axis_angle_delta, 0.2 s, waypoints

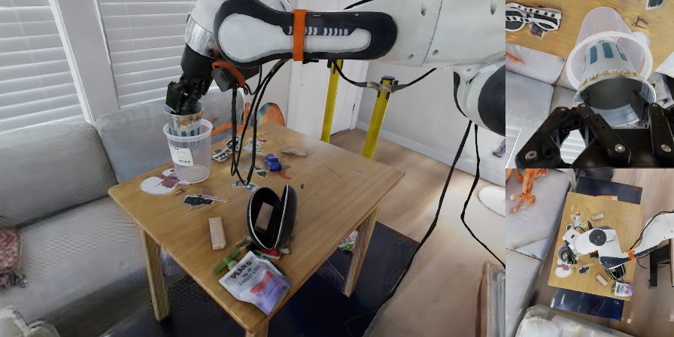R 845 139 178, 46 6 -89, -15 99 -1, 57. Camera 335 586 436, 48 -70 -53, -82 -57 1

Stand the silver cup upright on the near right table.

position: -2.9 -0.5 6.1; rotation: 0.45 -0.89 0.02 1.9; gripper: 5.7
